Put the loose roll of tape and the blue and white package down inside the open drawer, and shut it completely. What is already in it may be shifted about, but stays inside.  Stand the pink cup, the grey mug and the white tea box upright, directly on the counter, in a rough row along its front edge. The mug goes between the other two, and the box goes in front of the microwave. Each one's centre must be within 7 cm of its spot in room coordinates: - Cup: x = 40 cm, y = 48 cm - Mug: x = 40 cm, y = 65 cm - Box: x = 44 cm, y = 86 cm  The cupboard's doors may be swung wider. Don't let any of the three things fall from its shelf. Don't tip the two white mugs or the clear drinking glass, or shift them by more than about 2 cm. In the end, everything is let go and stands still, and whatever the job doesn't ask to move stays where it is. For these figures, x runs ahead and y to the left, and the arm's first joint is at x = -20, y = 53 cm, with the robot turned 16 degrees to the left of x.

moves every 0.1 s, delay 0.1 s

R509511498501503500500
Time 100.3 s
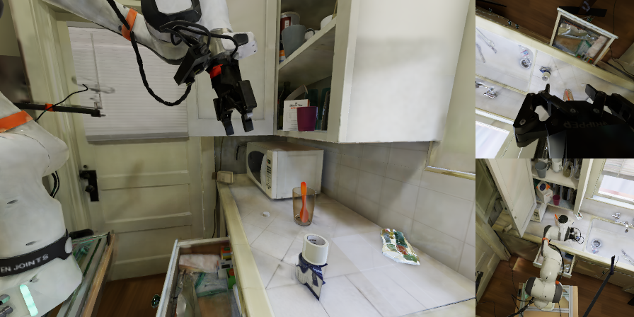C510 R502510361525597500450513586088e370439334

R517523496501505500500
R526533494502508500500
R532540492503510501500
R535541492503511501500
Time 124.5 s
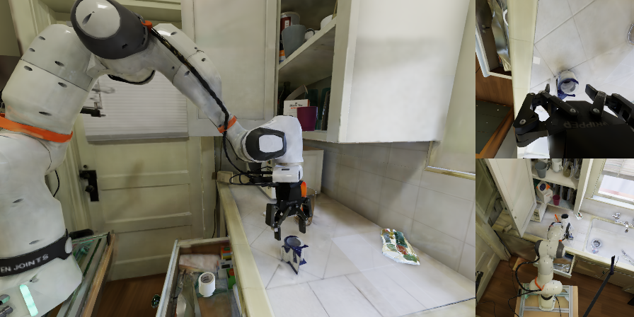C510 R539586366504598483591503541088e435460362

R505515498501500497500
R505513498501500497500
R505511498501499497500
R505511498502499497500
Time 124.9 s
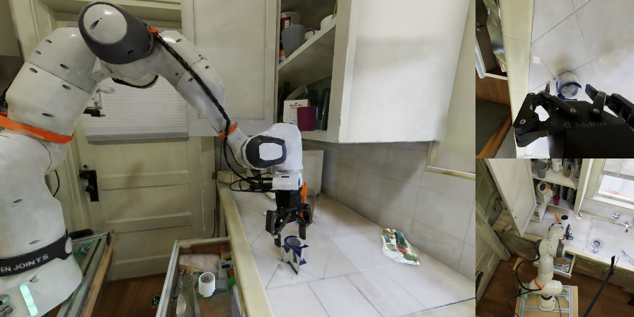C510 R539590366505598483591503541088e437462363

R504511497
R504509498
R503506499
R503504500
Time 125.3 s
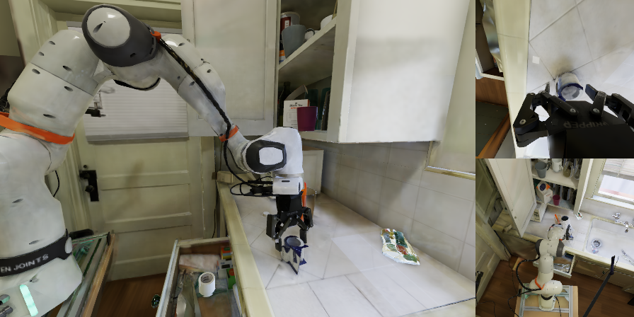C510 R539593365505598483592502540088e438463363

R503502501
R503502501
R503502501502499498460
R501502501501499499460
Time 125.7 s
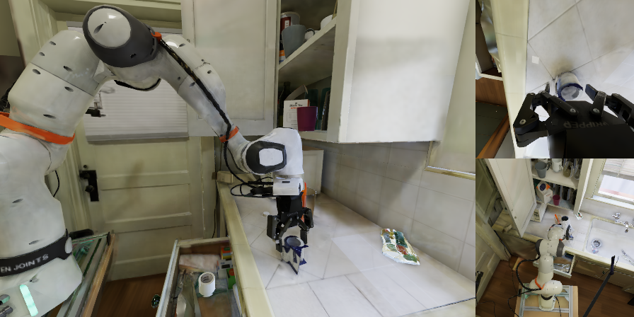C510 R540593365506598483592501540084e439463363

R499502500501499500460
R498501500501499500460
R498500500500499500460
R498500500500499500460
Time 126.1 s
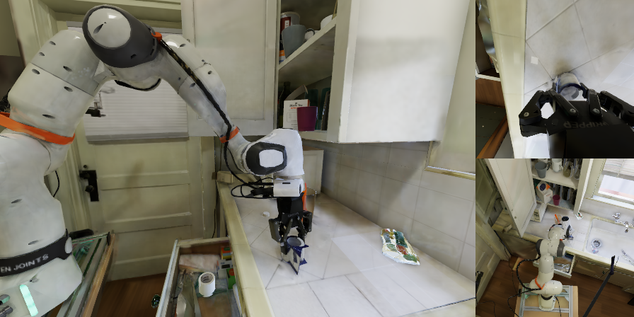C510 R541593365507598484592500540062e439463363

R498500500500499500460
R498500500500499500460
hold
hold
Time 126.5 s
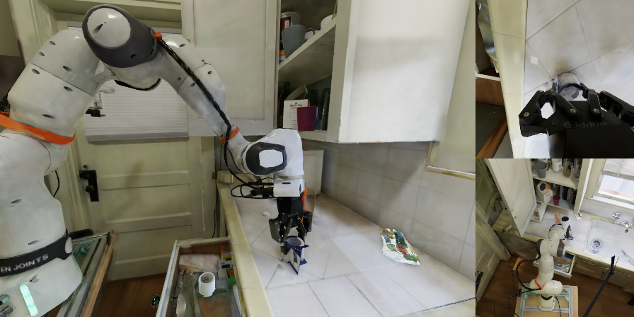C510 R541593365507598484591500541062e439463363

hold
hold
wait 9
R497485499
R496470499
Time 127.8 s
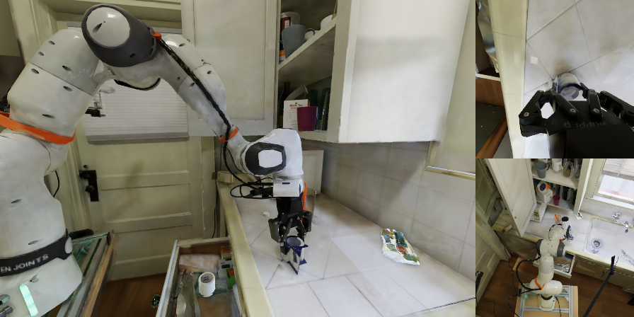C510 R540593365507599484591500541062e438462362

R487453498500496500490
R479439496500491500490
R466448493499485500490
R456461490499480500490
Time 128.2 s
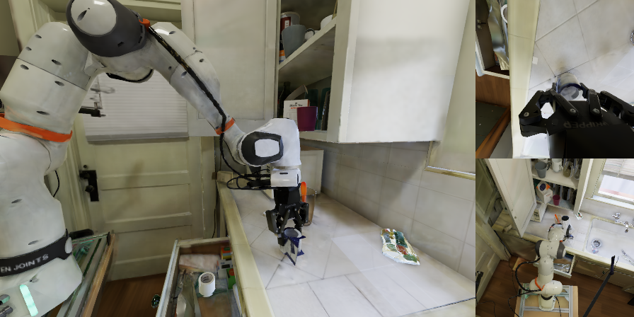C510 R536582365508599486588500547062e432456360

R459477491499483500490
R459486491499481499490
R460489492499479498490
R469490493499482497490
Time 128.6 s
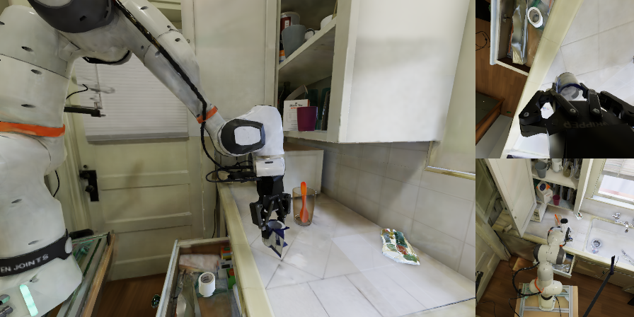C510 R522579363508599487577502563062e421448355

R467489493500481497490
R465487493500480496490
R471487493500483497490
R468487491500482497490
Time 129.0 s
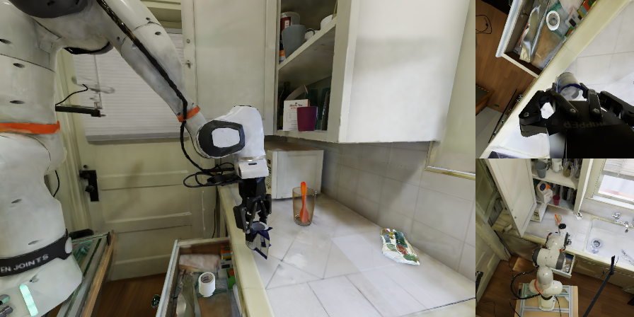C510 R510579362510599489564502577062e413444351

R466487490500480497490
R473487491500482496490
R470487490501481496490
R468487490501480496490
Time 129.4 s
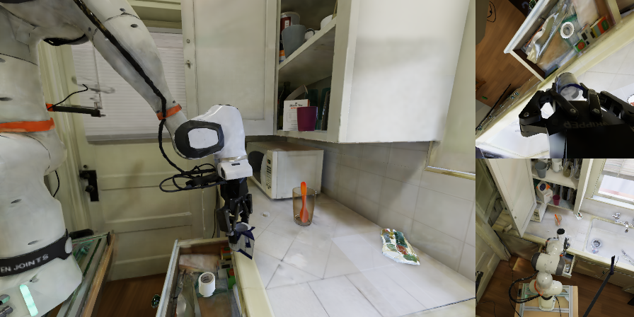C510 R499579360512599491549502587062e404440346

R474487490501483496490
R471489490501482496490
R469490489501480496490
R475491490500483496490
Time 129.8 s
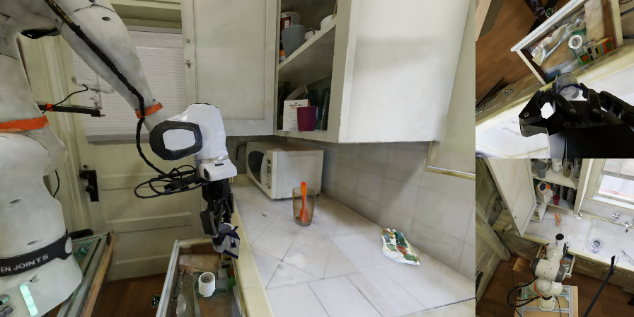C510 R488579359513599494531501595062e395438342

R478502492501484496490
R481513493501483496490
R483519494501484497490
R491529495500487497490
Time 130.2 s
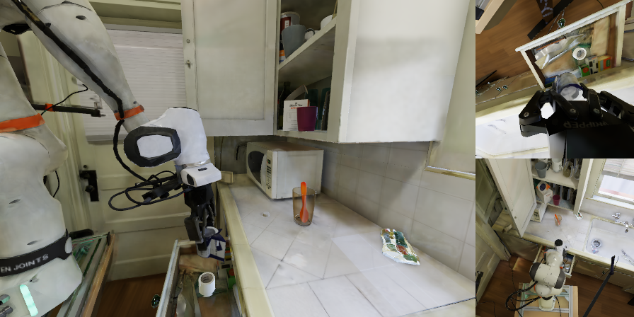C510 R477583357514599498514500599062e391438340

R500535497500490497490
R508542498499492497490
R512535497499495498490
R516538497499496498490
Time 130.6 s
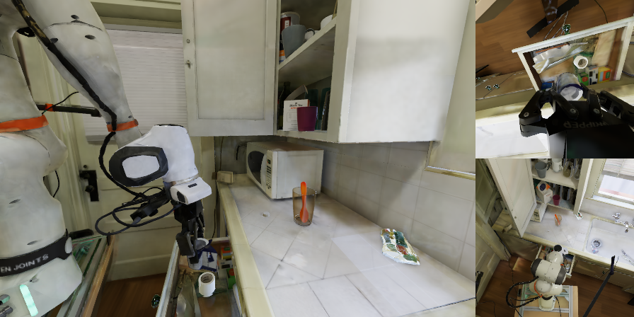C510 R473593358516599500505499600062e399439343

R519541498499497498490
R521546499499497498490
R523538498
R524541499
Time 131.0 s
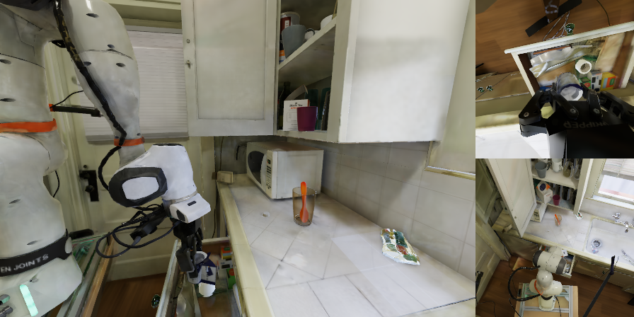C510 R472604359516599501502499600062e413444349

R526544500498498498490
R526549502499498498490
R524541501
R525545502
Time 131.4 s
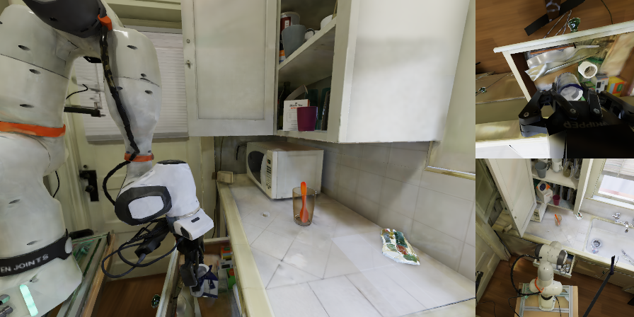C510 R473615359515599501499499600062e427452355

R527547502
R528549503
R527543502
R526540502
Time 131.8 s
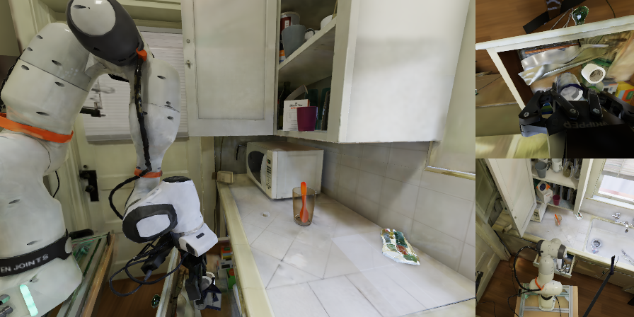C510 R475626360515599500498500600062e438462360

R526535502500501497490
R526531503500502497490
R525527503500502497490
R524523503500503497490
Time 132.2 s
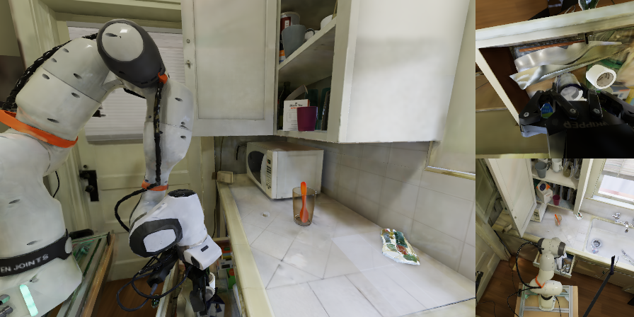C510 R477634360514599500497500600062e445470364

R522520503501503497490
R521517502501503497490
R520516502501503497490
R519517501500503498490
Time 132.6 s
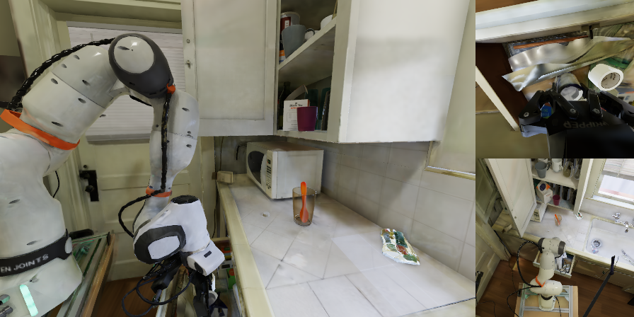C510 R478638361515599500496500600062e448474365

R518517501500503498490
R518514502500503497490
R518510502501503497490
R518507502501503497490e506510500
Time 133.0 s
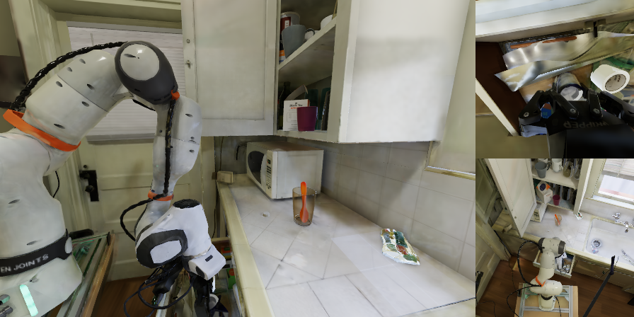C510 R479641361515599500497501600062e449477366

R517505501501503497490
R518504501501503497490
R517504500500502497490
R515504500
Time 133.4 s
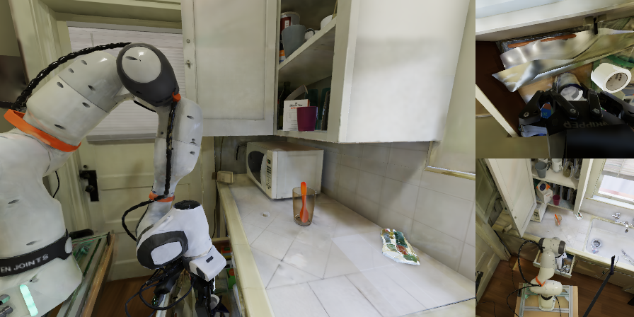C510 R481641361516599500498500600062e450478366

R509504500
R504503500
hold
hold
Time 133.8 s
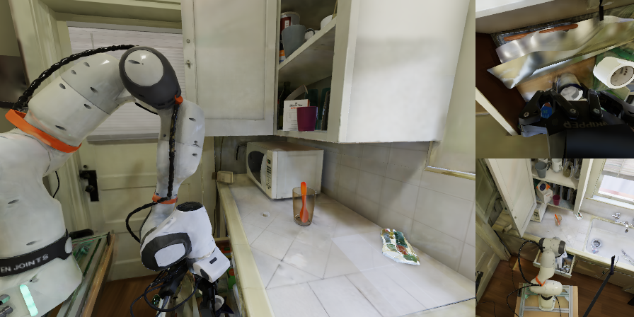C510 R483642361517598500499500600062e450479366

hold
hold
R500501500500500500526
R500501500500500500526
R500501500500500500526
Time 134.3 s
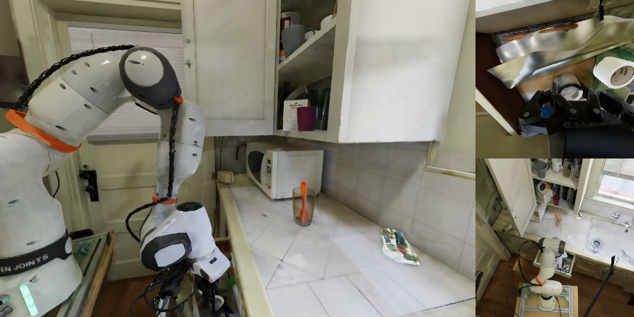C510 R483642361517598500499500600068e451479366

R500500500500500500519
R499498501500500500510
R500497501
R499497501
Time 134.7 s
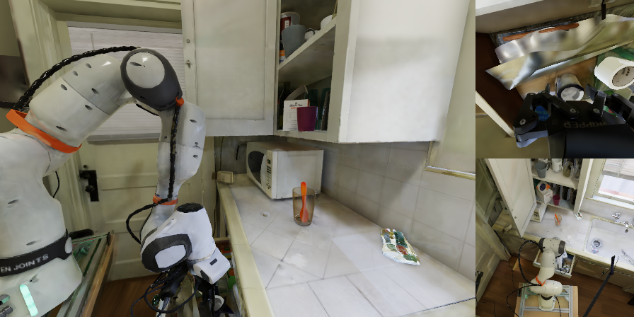C510 R483643362517598500499500600087e450479366

R499497501
R499497501
R499497500
R499497500
R499497500
R499497500
R497482500500500501500
R494467501500501502500
R490445501500501504500
R486428501499501506500
R475420506499500508500
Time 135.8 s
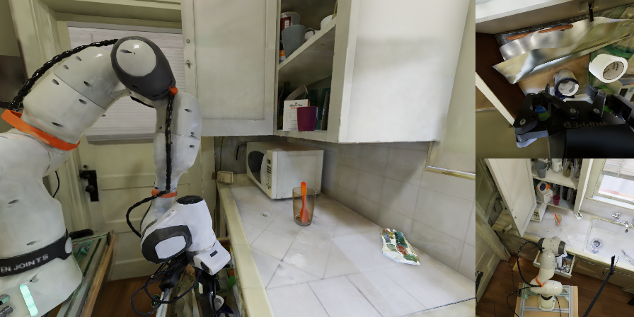C510 R483633362517599500500500600087e443469363

R464418510499499510500
R453436513498498510500
R448455513498497509500
R446472513497496509500
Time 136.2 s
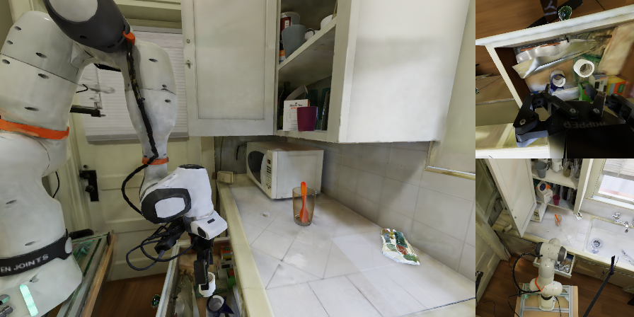C510 R474614367508600499500501600087e427452356

R458485509497496507500
R461492510497496507500
R460495512496497507500
R456497515496497508500
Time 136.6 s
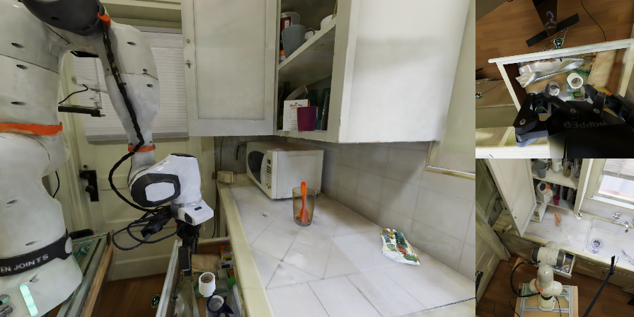C510 R462611372502600497496503600087e417446355

R465497513496497506500
R464496513497497506500
R462496513496497507500
R457497516496497507500
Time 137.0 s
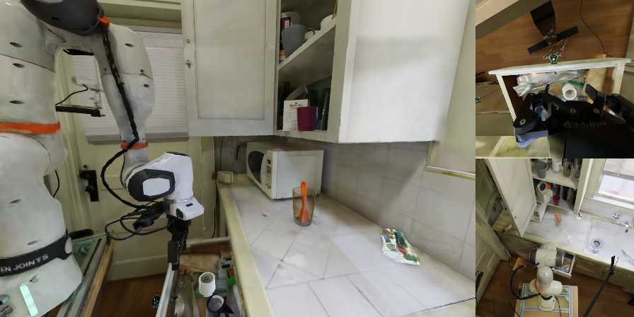C510 R450611377496600495493505600087e413445356

R466496513497497506500
R465498514497497506500
R463500514496497507500
R458501516496496507500
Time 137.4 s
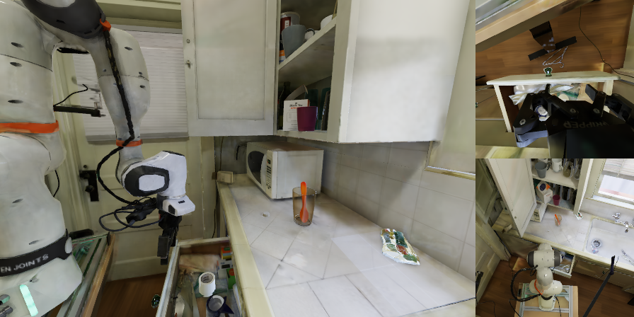C510 R439611382490599492489507599087e410444358

R467501512497497506500
R474513511498495505500
R479525510498494505500
R481533510498493505500
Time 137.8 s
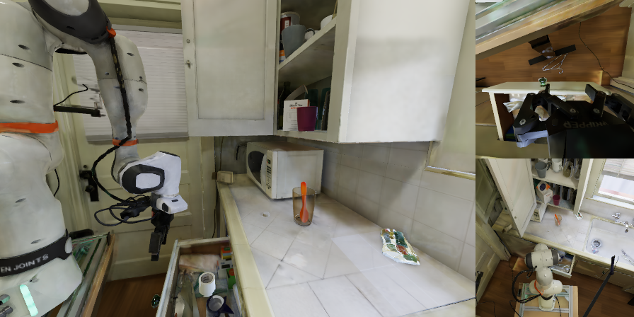C510 R430612386486598490484508598087e411445362

R489544511500492504500
R498552511501491502500
R504552509501492502500
R520542509503495498500
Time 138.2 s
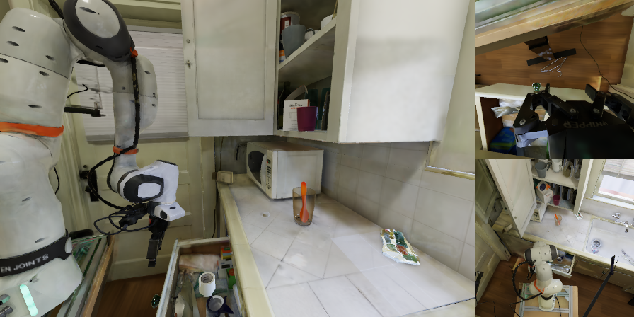C510 R426622388485598489477507597087e419451370

R535531511505498494500
R541521511505499492500
R546514511506499490500
R548510512507498489500
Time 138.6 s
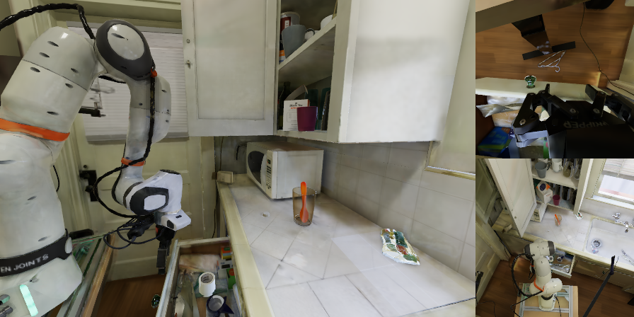C510 R435628391491599494478504598087e425458377

R550507513508498489500
R556507514508498488500
R559507515508498488500
R557507514508497488500
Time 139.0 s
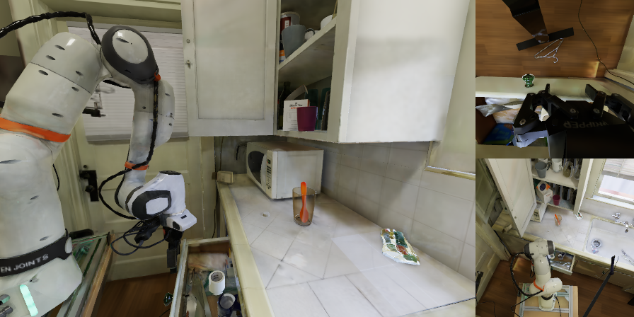C510 R446628393502600502482499598087e427461379

R558508515508497488500
R559508515508497487500
R555508514507497488500
R557507513507497488500
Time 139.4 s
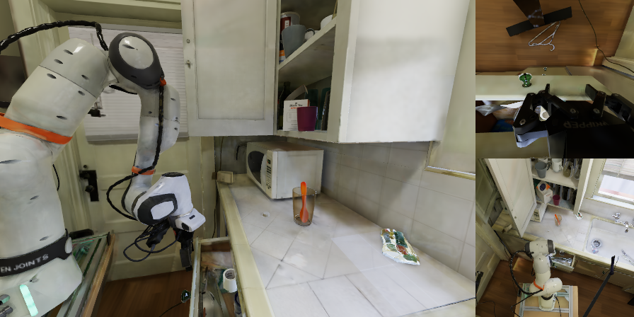C510 R459629397513599509482493598087e431465381

R560507514506497488500
R552507511505497490500
R552506511504497491500
R549506510503497492500
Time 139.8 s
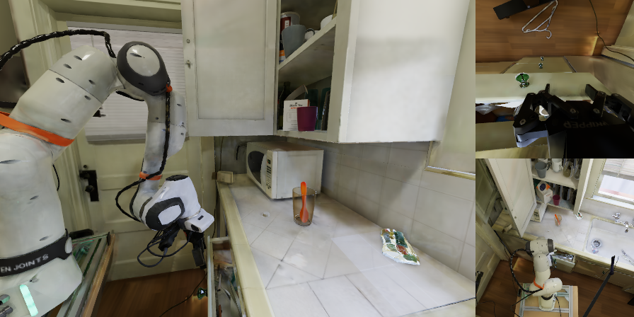C510 R471629400521597514482490598087e434469382

R546506509502497492500
R537506507501497494500
R534506506501496494500
R530506505501496495500
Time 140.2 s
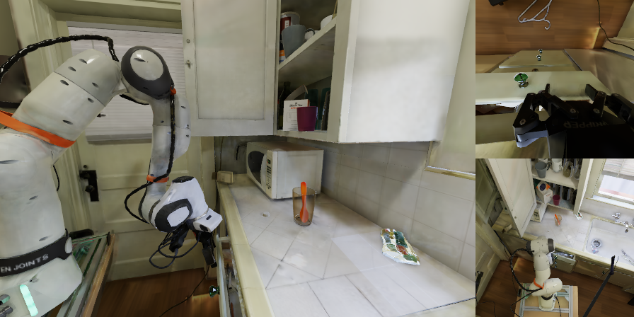C510 R479629402526595515482489598087e436471382

R529506504501496495500
R527506504501496495500
R526505503501496496500
R525505503500496496500
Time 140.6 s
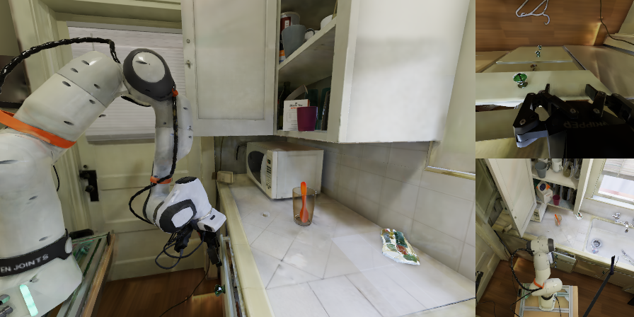C510 R483629403528595516482489598087e437472383

R525505503500496496500
R525505503500496496500
R522505503500496496500
R519505502500496497500
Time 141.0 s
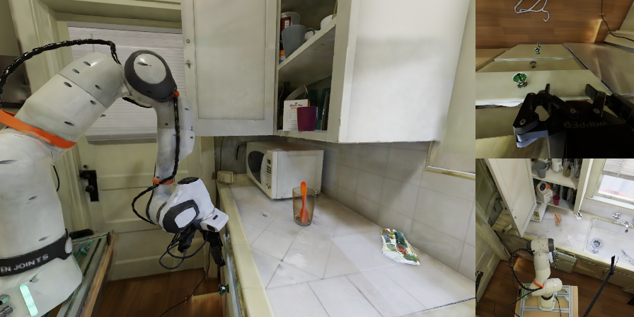C510 R486629403529594516482489598087e437473383

R516505501500496497500e510509496
R515505500500496497500
R514505500500496497500
R513505500500497498500
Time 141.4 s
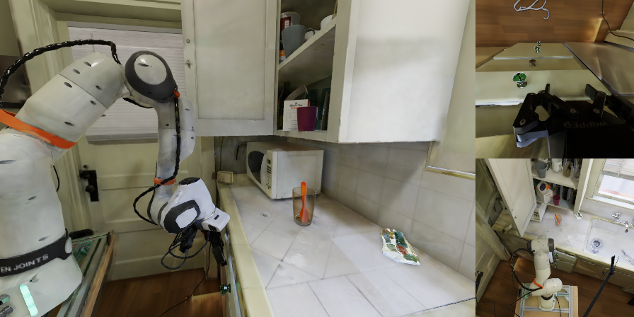C510 R487629403530594517481489597087e438473382

R512505500500498498500
R510505500
R510503501
R510501501
